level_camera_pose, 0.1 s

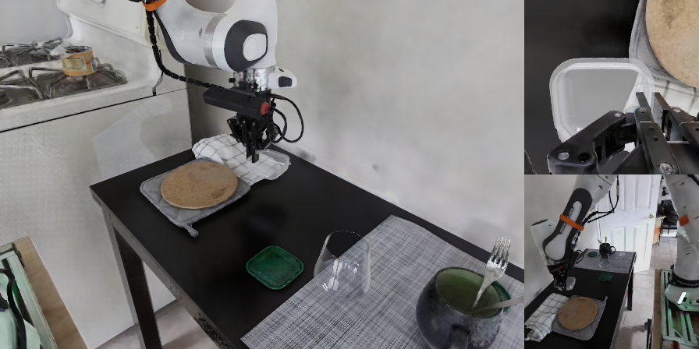R -17 420 747, -1 100 -2, -84 0 54, 8. Camera 507, 1 53 85, 100 -1 0
R496605437499600498416500554008

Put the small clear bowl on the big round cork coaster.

R482603435500600500416500554000
